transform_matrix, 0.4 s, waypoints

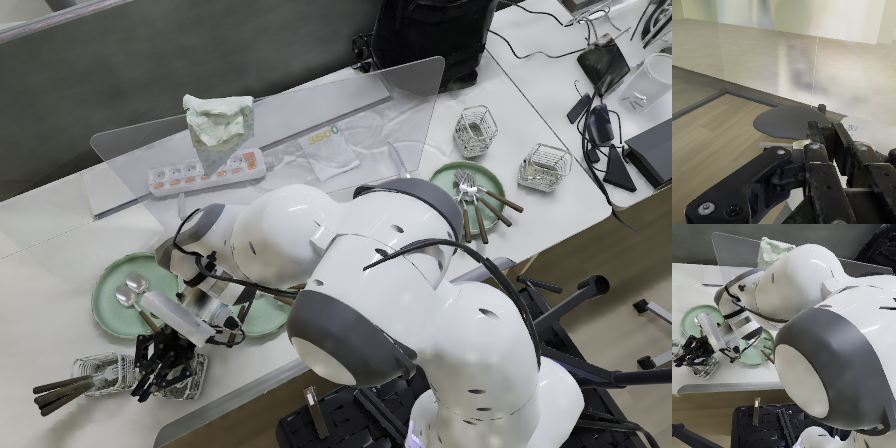R 309 483 206, -50 85 -17, 86 50 0, 14. Camera 138 173 1039, 34 -17 -92, -45 -89 0
matrix: -0.085 0.864 -0.496 0.309 0.145 0.504 0.852 0.483 0.986 0.001 -0.168 0.206; gripper: 0.014

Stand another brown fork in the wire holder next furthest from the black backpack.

matrix: -0.086 0.864 -0.495 0.309 0.148 0.503 0.852 0.481 0.985 0.000 -0.171 0.208; gripper: 0.000
